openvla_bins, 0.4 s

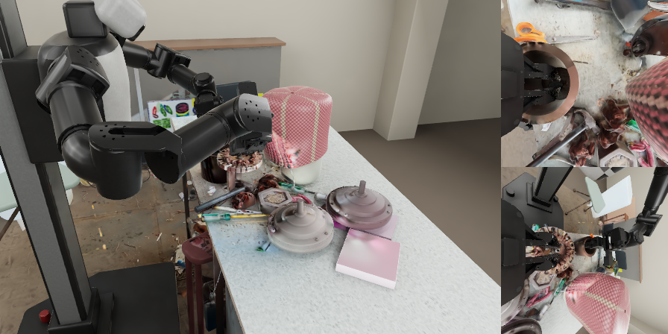R -30 -42 1097, -18 20 96, 98 -9 20, 12. L -113 -2 1409, 14 86 49, 10 48 -87, 15. Camera 720, 2 -87 -49

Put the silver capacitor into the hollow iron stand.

128 128 128 128 128 128 0 128 127 128 129 127 128 80
